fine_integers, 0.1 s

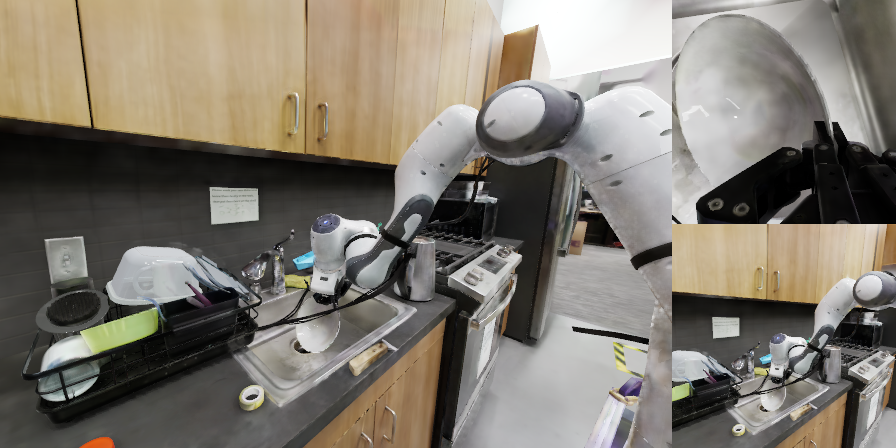R 676 84 161, 36 -35 -87, -16 -94 31, 5. Camera 60 539 558, 79 -58 -17, -59 -81 3
67632,8427,16116,27376,-1327,5518,519

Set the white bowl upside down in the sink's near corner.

68462,6929,18501,25140,-187,5555,9
